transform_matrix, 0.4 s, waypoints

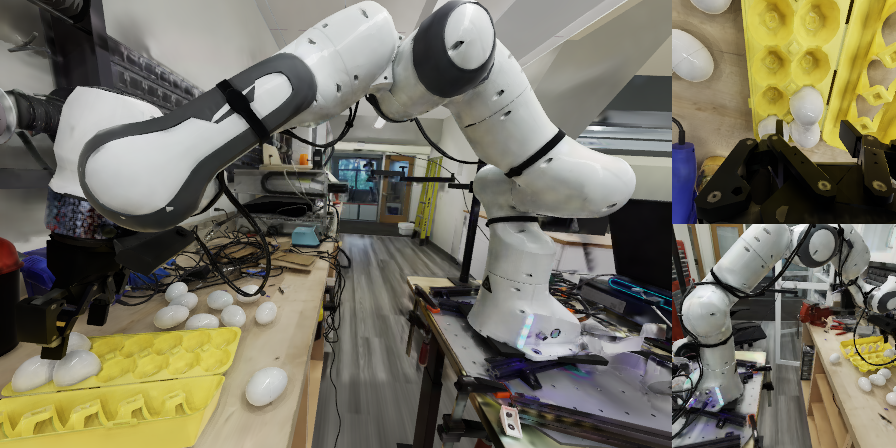R 763 212 94, 27 7 -96, -26 97 -1, 62. Camera 381 470 337, 4 -98 -20, -100 -5 5
matrix: -0.927 -0.261 0.271 0.763 -0.253 0.965 0.065 0.212 -0.278 -0.008 -0.960 0.094; gripper: 0.062

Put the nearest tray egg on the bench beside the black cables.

matrix: -0.931 -0.261 0.254 0.767 -0.253 0.965 0.064 0.214 -0.262 -0.005 -0.965 0.052
